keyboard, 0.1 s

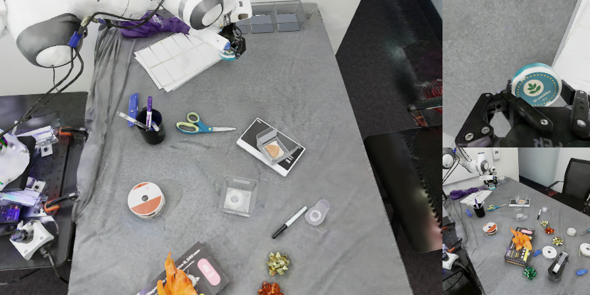R 28 809 790, 13 99 10, -76 4 65, 78. Camera 894, 0 89 45, 100 0 0

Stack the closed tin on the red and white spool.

> x40
